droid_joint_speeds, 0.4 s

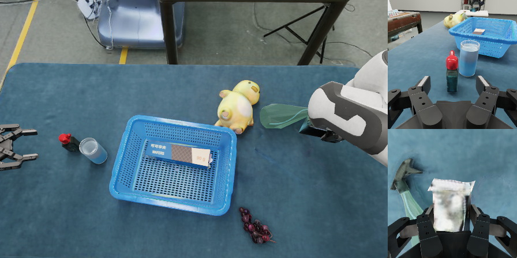R joints -16 22 1 -117 -1 140 39, 581 -404 116, 1 -1 -100, -99 14 -1, 52. L joints 27 43 23 -102 -66 82 108, 493 478 109, 30 -88 -37, -95 -32 0, 70. Camera 238 -27 858, 40 3 -92, 5 -100 -1

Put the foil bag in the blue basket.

[0.00, -0.02, 0.00, 0.01, 0.00, -0.03, 0.00, 0.38, 0.00, 0.00, 0.00, 0.00, 0.00, 0.00, 0.00, 0.17]
